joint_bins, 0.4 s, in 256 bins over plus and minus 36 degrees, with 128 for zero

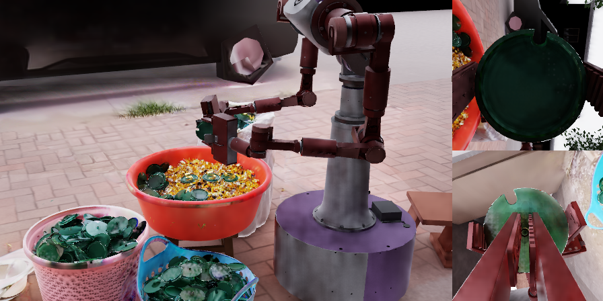R joints 141 -102 -87 -77 78 72 4, 424 41 711, 31 95 -5, -19 1 -98, 5. L joints 48 100 -80 -96 -77 51 -5, 423 63 712, 50 -87 0, 0 0 100, 76. Camera 541 1834 1284, -10 -93 -34, -99 11 0

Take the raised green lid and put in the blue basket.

128 128 129 129 129 129 129 71 128 128 128 128 128 128 128 174
